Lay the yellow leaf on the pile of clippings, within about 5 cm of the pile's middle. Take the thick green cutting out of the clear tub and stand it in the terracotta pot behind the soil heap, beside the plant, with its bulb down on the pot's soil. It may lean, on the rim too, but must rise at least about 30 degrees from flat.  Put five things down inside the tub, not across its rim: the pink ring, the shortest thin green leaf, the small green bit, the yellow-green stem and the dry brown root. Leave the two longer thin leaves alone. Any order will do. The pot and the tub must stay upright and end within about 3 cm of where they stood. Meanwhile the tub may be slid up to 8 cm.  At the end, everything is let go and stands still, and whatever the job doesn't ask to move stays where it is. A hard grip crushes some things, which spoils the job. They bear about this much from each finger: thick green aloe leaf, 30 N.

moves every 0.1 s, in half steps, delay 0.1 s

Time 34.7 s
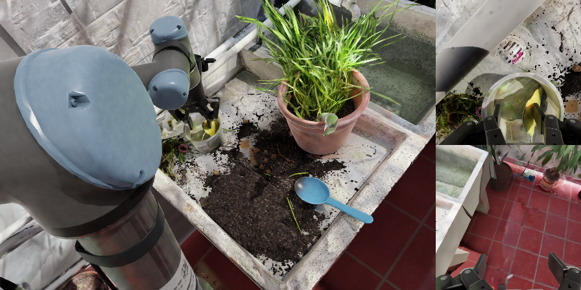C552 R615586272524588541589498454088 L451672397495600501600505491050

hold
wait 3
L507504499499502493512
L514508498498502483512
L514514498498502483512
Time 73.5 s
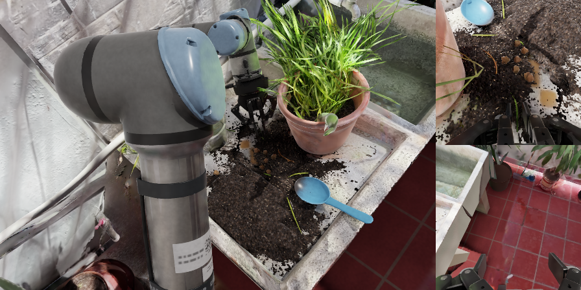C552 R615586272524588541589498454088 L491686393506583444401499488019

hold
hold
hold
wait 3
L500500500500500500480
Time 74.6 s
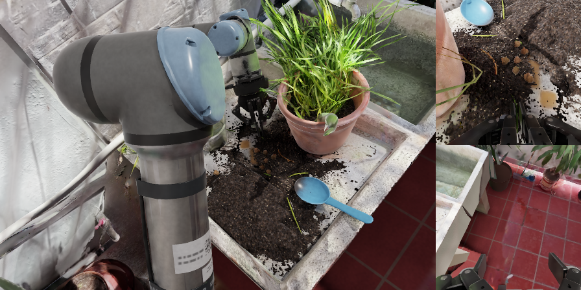C552 R615586272524588541589498454088 L491685393506583444401499488001

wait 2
L500488508
L499476517
L490446533
L479420548
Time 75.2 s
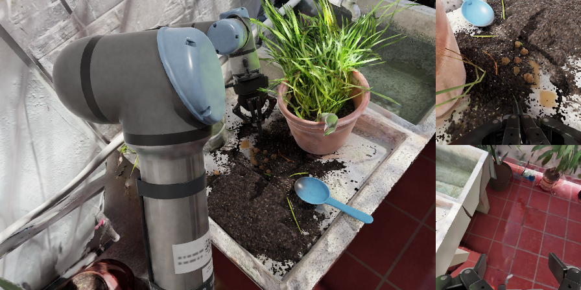C552 R615586272524588541589498454088 L492683394506583444401499488001

L438402542511480503499
L402392532521460508499
L366396510532440512499
L339404492537426515499
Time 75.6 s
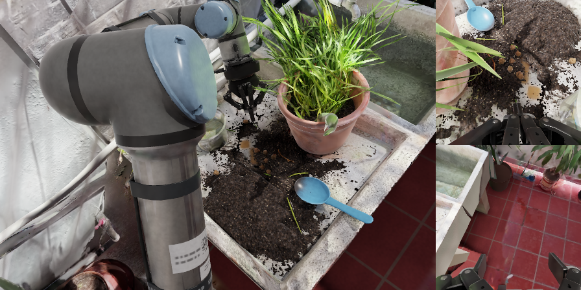C552 R615586272524588541589498454088 L484672399510586449402498478001

L328434477540422515499
L325462470540422515499
L364514474529440511499
L403556479519460507499
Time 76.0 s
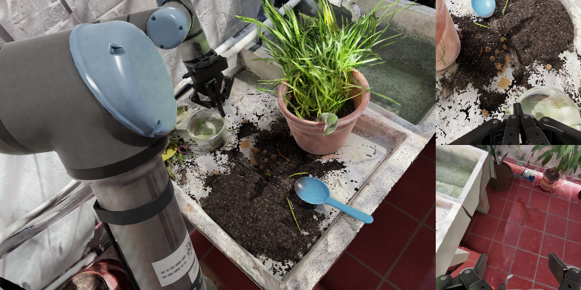C552 R615586272524588541589498454088 L464664396517593469414499449001

L443572487510476505499
L469574493506488503499
L485556495501494501499
L492538497
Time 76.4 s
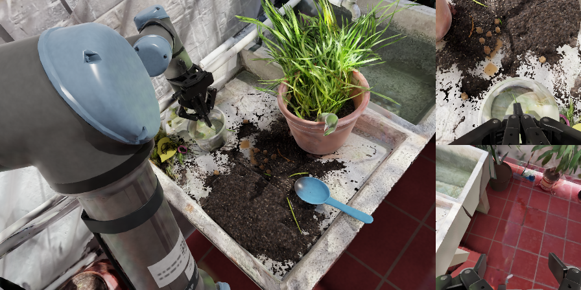C552 R615586272524588541589498454088 L457672395519595475420500441001

L496524498
L497514497
L499508499
L499506499
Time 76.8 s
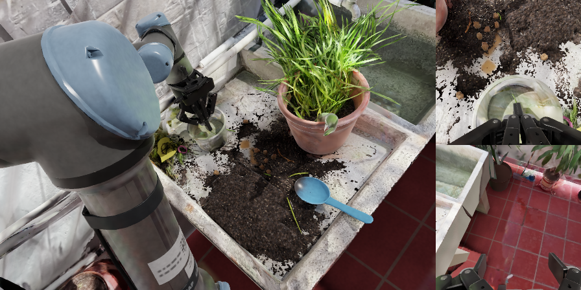C552 R615586272524588541589498454088 L457674395519595475420500440001

L499504499
L499504499
hold
hold
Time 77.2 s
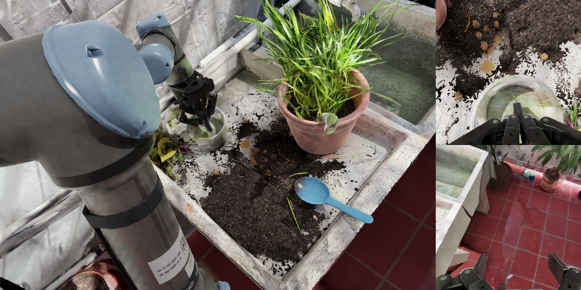C552 R615586272524588541589498454088 L457675395519595475420500440001

hold
hold
hold
L500498500500500500517
L500498500500500500517
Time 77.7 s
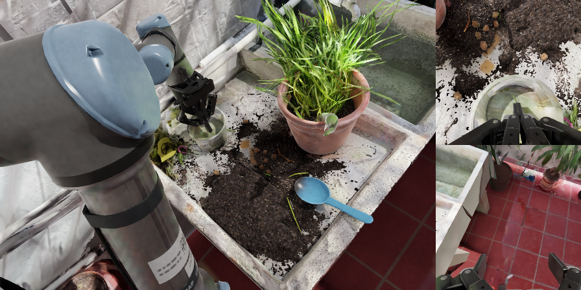C552 R615586272524588541589498454088 L457675395519595475420500440001

L500480500500500500517
L500462500500500500517
L519428491499494496508
L538398482496490493500
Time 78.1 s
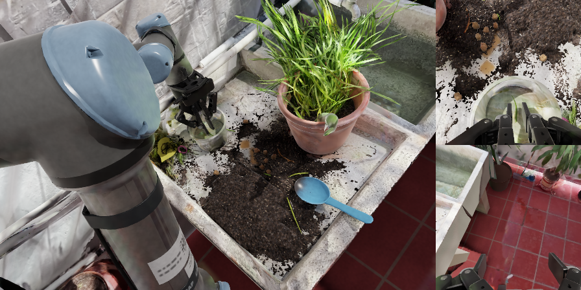C552 R615586272524588541589498454088 L457673394519595474420499440018

L587426454486466478500
L633462429475444463500
L666502410464424451500
L690530397456412442500
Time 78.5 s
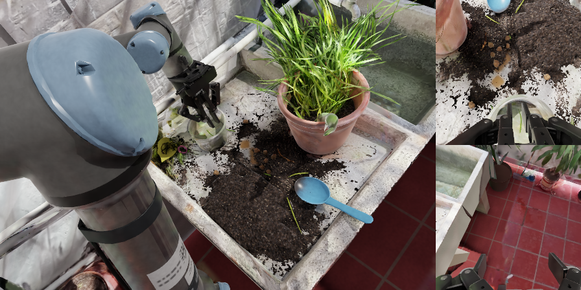C552 R615586272524588541589498454088 L468665389532591472431503428018

L689550400460418447500
L682562406463428453500
L646562426475450466500
L613560444484470479500
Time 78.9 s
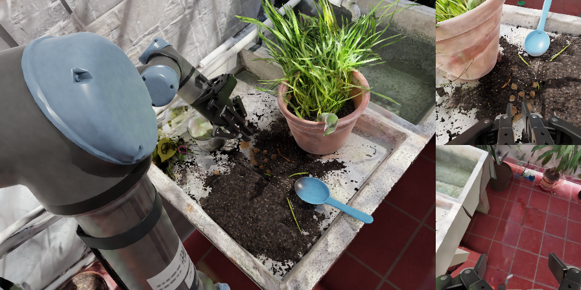C552 R615586272524588541589498454088 L490671377559576474459502409018

L573544464489484488500
L544530477495492494500
L523516487
L513508494
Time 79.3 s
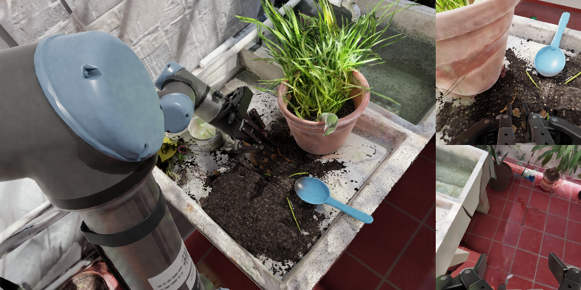C552 R615586272524588541589498454088 L498676373565572476465500406018

L506504497
L504502499
hold
hold
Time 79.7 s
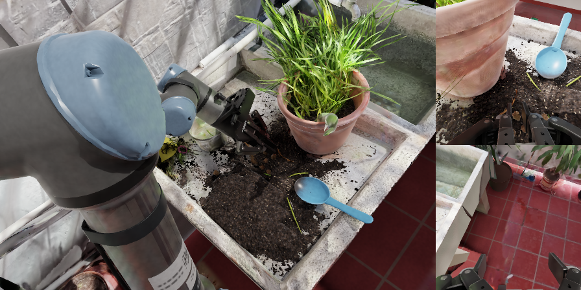C552 R615586272524588541589498454088 L499677373565572476466499406018

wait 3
L504506499
L510512496
L523526493
L535538488
L539542486
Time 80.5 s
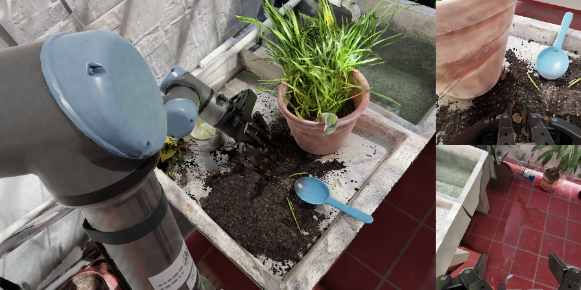C552 R615586272524588541589498454088 L501679372565572476465499406018

L536540486
L532534488
L526528490
L517520492
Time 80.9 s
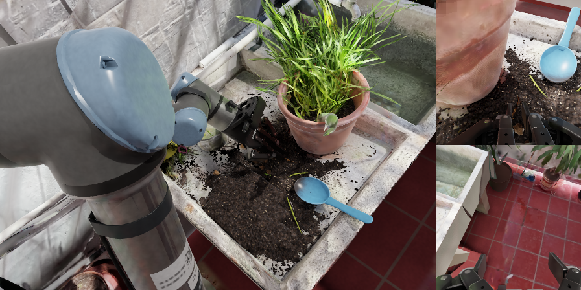C552 R615586272524588541589498454088 L505683370565572476465499406018

L510512496
L506506497
L503504500
hold
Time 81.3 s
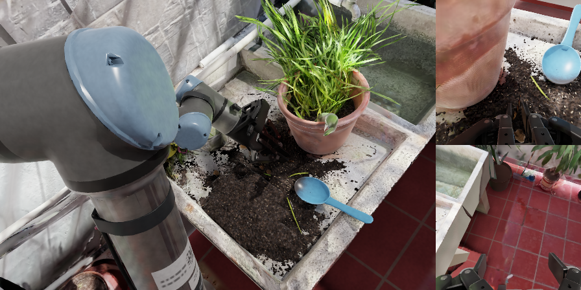C552 R615586272524588541589498454088 L507685370565572476465499406018

hold
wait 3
L500498500500500500482
L500498500500500500482
L500498500500500500482
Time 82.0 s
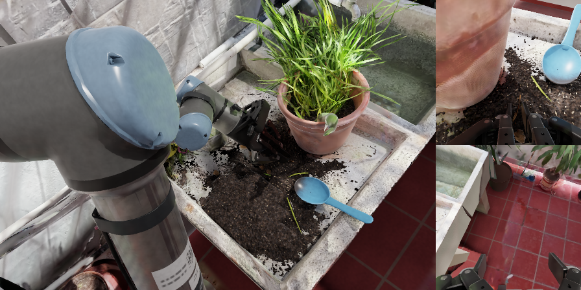C552 R615586272524588541589498454088 L507685370565572476466499406018

hold
L500498500500500500492
hold
hold
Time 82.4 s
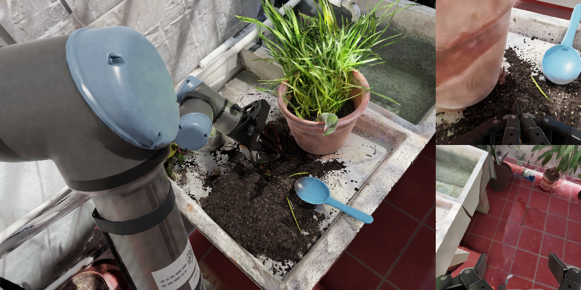C552 R615586272524588541589498454088 L507685370565572475466499406001

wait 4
L488488505
L477476507
L446444521501502501499
L419418533
L385394552509514516499
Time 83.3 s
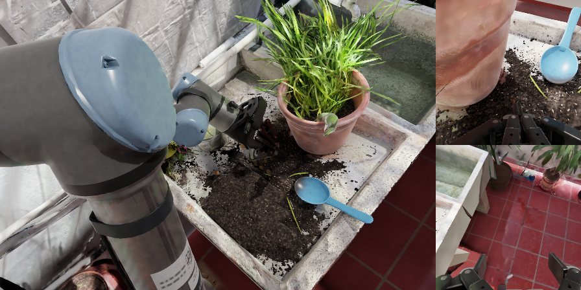C552 R615586272524588541589498454088 L503681371565572475465499406001

L361380566517526528499
L336388581523536538499
L320398592527544545499
L305424600529548550499
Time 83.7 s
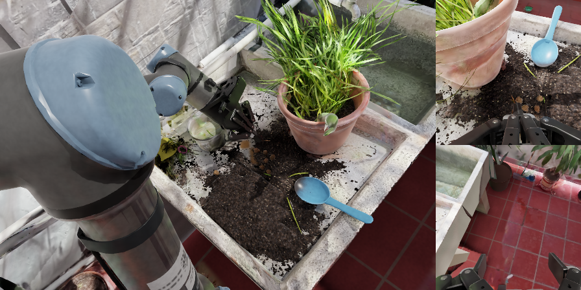C552 R615586272524588541589498454088 L486668380553581475455502411001

L298444607528550552499
L327498591523540544499
L360546575518530532499
L407570549510518520499
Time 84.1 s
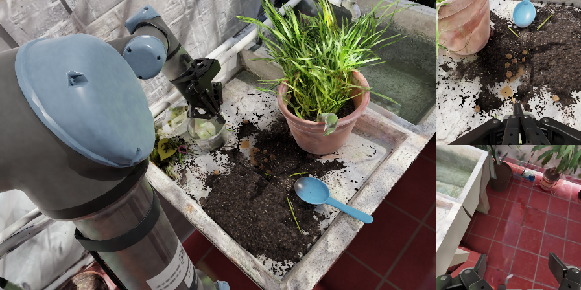C552 R615586272524588541589498454088 L464663392532592477439501421001

L443578530505510512499
L468560515503506506499
L484544503
L492526500
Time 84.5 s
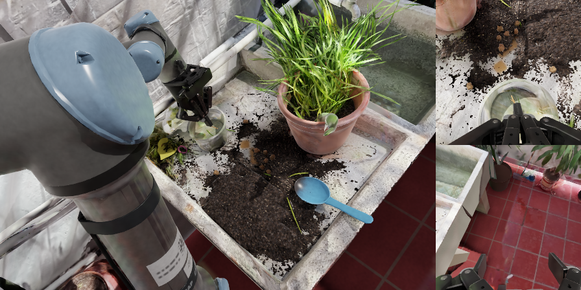C552 R615586272524588541589498454088 L458671396526594478436500424001

L496516498
L496510498
L497508497
L497506497
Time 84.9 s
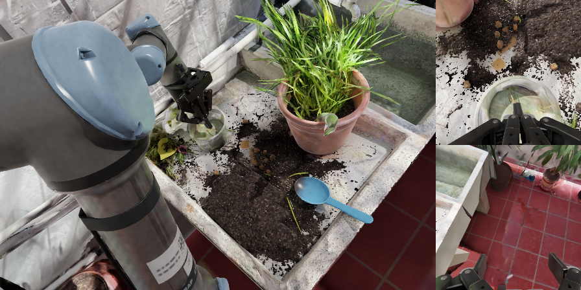C552 R615586272524588541589498454088 L457672396526594478435500424001

L499504499
hold
hold
hold
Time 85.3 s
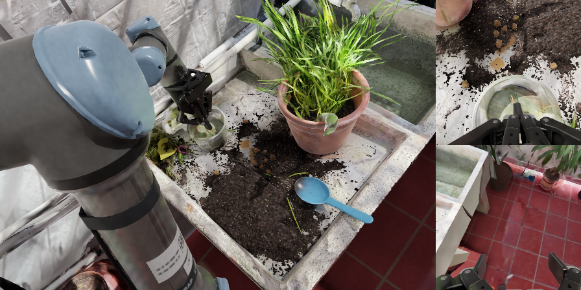C552 R615586272524588541589498454088 L457673395526594478435500424001

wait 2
L500498500500500500514
L500498500500500500513
L500480500500500500513
L501462501500500500513
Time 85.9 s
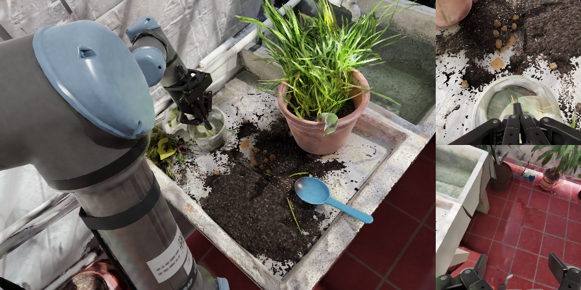C552 R615586272524588541589498454088 L457673395526594477435500424009

L518432484500492497500
L537408467500484494500
L577430428497460484500
L615462394493440477500
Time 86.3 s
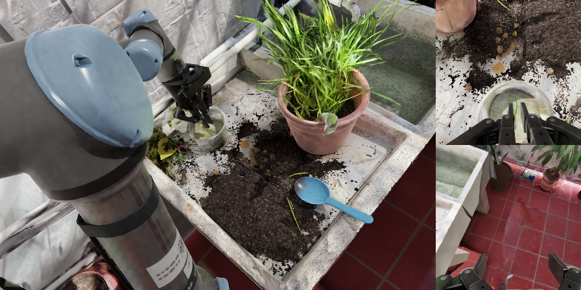C552 R615586272524588541589498454088 L460665393528593478439500421014

L642496367492422470500
L658518353490412466500
L665530343488406463500
L667534339486404461500
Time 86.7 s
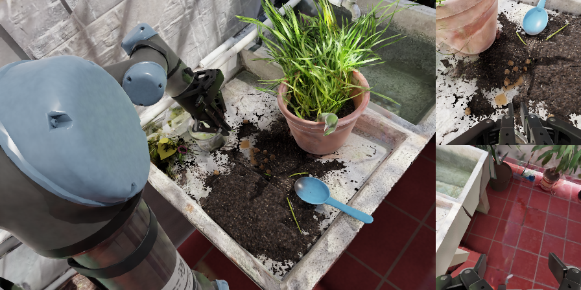C552 R615586272524588541589498454088 L477665378545588488468503405014

L662546354488414465500
L657558369490426468500
L628560406494450478500
L601558436495468486500
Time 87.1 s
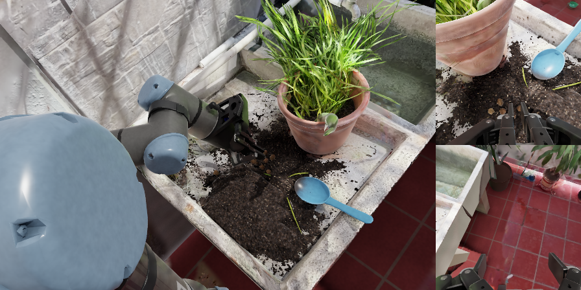C552 R615586272524588541589498454088 L496671362559581503503501400014

L566544462498484491500
L541528479499492496500
L522516488
L510508493
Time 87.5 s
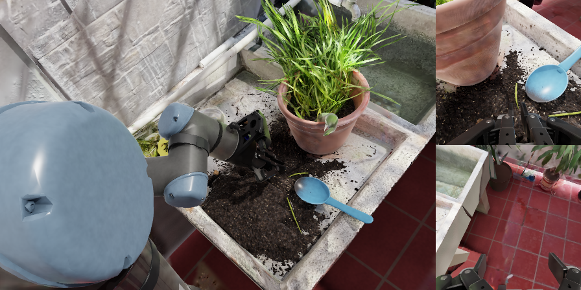C552 R615586272524588541589498454088 L503676357561579506510500400014

L506504495
L503502497
hold
hold
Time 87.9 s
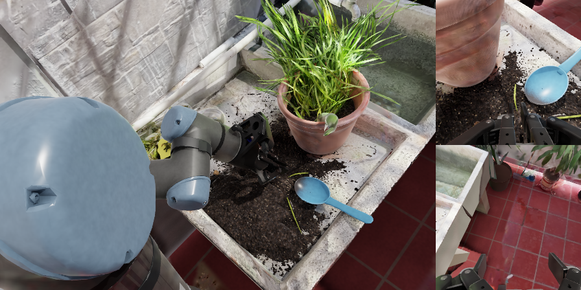C552 R615586272524588541589498454088 L504676357561579506510500401014

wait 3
L504506502
L510514502
L522528504500498500500
L532540506
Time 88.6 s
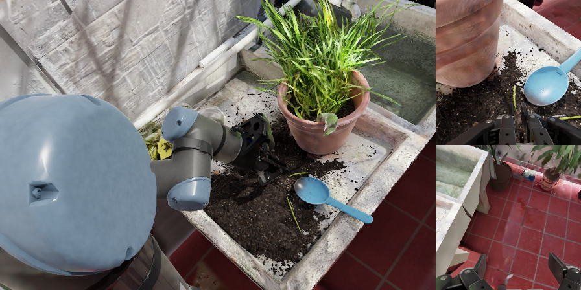C552 R615586272524588541589498454088 L505677357561579506510500401014

L535544506
L534542507
L528536507
L524530506
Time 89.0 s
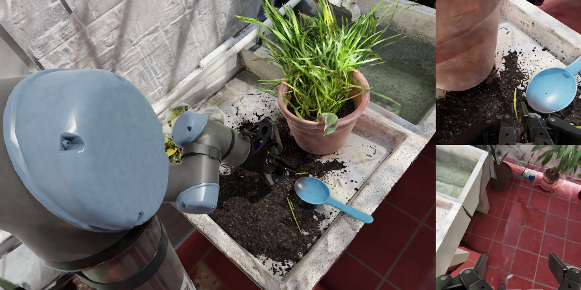C552 R615586272524588541589498454088 L509682357561579506511500401014

L515520505
L508512503
L506506503
L503504503
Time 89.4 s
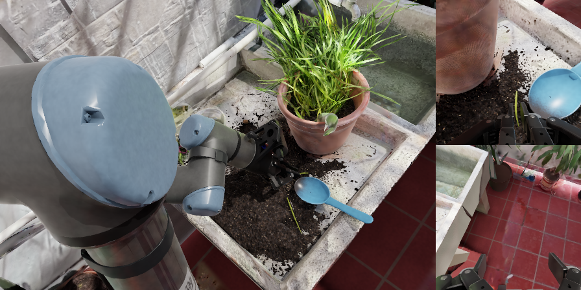C552 R615586272524588541589498454088 L511685357561579506511500401014

hold
hold
hold
hold
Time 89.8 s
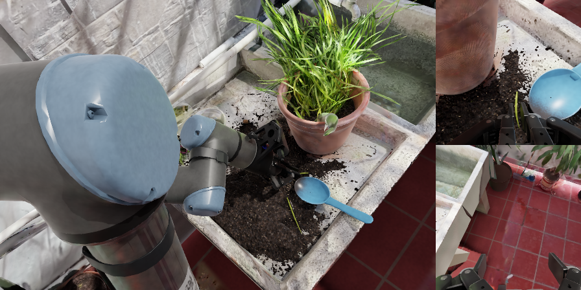C552 R615586272524588541589498454088 L511685358561579507511500401014

hold
hold
L500498500500498500486
L500498500500498500486
L499498499500498500486
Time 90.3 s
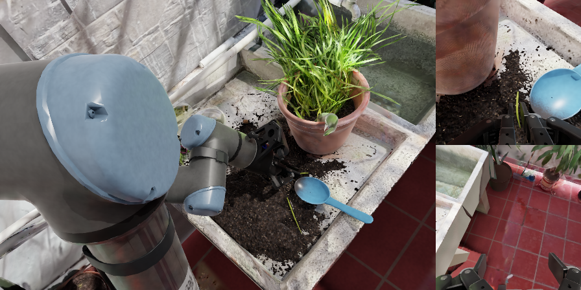C552 R615586272524588541589498454088 L511685358561579507511500401014

hold
L499500499500500500495
hold
hold
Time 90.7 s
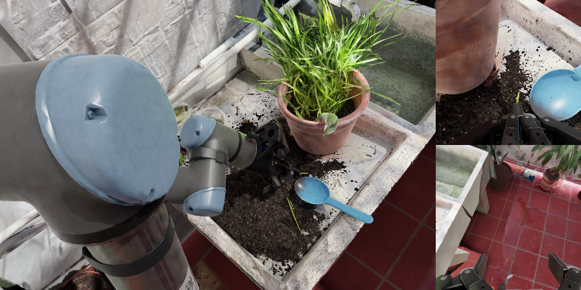C552 R615586272524588541589498454088 L511685358561579507512500401002

hold
L499482499
L497464500
L476426503
L454394509
L413392544501520507497
L377402573503538516497
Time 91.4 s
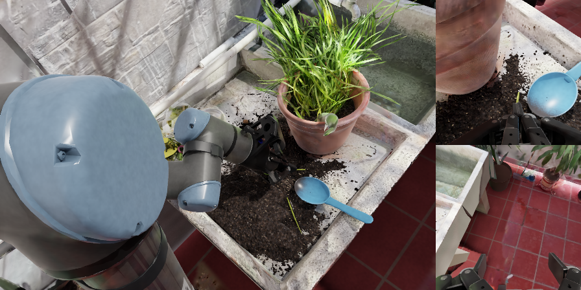C552 R615586272524588541589498454088 L507676358561579507511500401002

L350420603506556522497
L332436621506568527497
L322444631507574529497
L317450638505578530497
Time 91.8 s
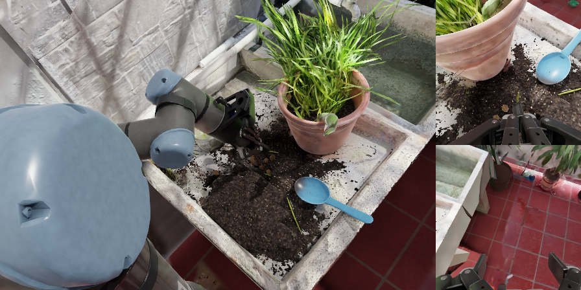C552 R615586272524588541589498454088 L490667371553585496488502401002

L314456640505580530497
L313462642505580530497
L344504619504564523497
L375546594503548519497
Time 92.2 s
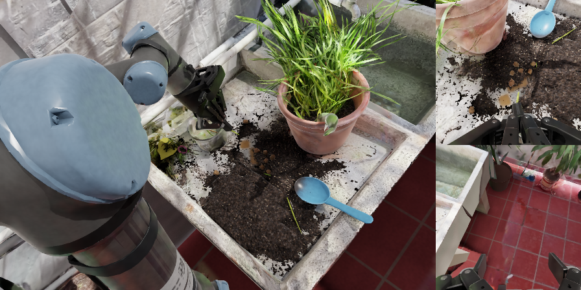C552 R615586272524588541589498454088 L468662388538591483456502410002

L419568562502530511497
L450578537501516507497
L473560521500508503497
L488540511
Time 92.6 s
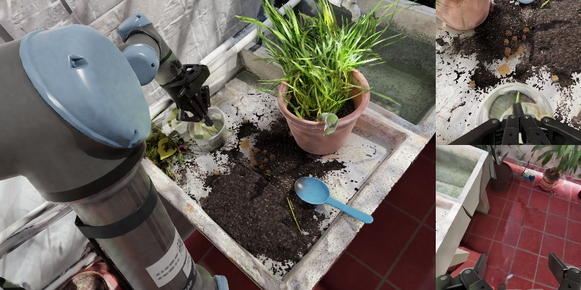C552 R615586272524588541589498454088 L458670395531593480446500416002

L494524505
L499514501
L499508501
L500506500
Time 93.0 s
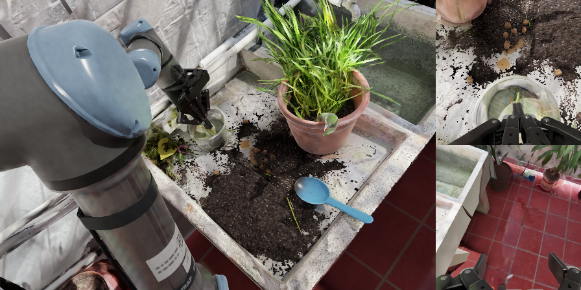C552 R615586272524588541589498454088 L457673396531593479445500416002

hold
hold
hold
hold
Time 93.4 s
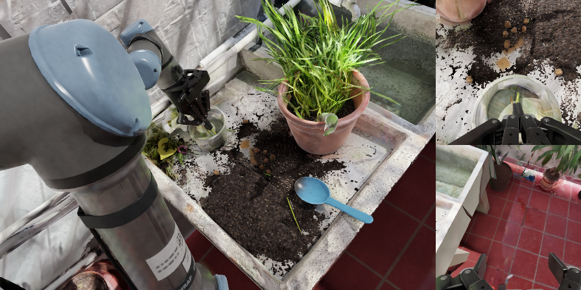C552 R615586272524588541589498454088 L457673396531593479445500416002

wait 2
L500498500500500500514
L500498500500500500510
L500482500500500500510
L500468500500500500510
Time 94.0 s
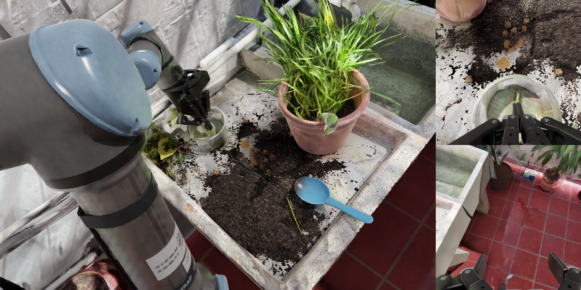C552 R615586272524588541589498454088 L457673395531593479445499416010

L510436491501500501500
L519408483503498503500
L554422446511496515500
L585446412517492525500
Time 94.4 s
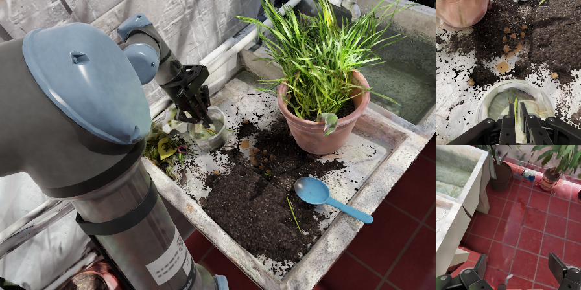C552 R615586272524588541589498454088 L459666394530593479446499416012

L612478383521490535500
L629502365526488541500
L638520357526486544500
L639530353529486544500
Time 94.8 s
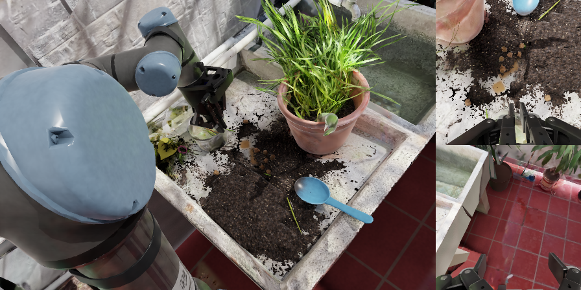C552 R615586272524588541589498454088 L473663380517598488449498414012

L627548367525488537500
L615562380520490528500
L590564408513494518500
L567562434508496509500
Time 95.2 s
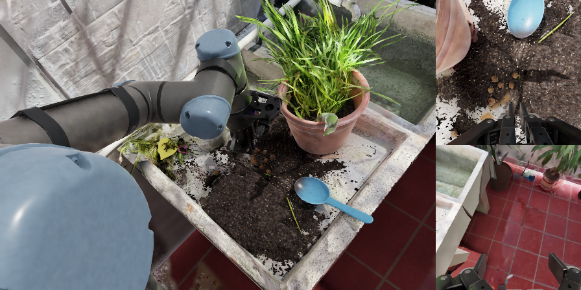C552 R615586272524588541589498454088 L488669364502600498454500411012

L543546458504498504500
L524530476
L513516488
L507508493
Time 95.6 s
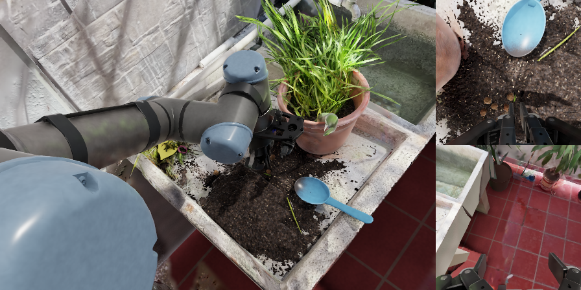C552 R615586272524588541589498454088 L493675360500600500454500411012

L503504497
hold
hold
hold
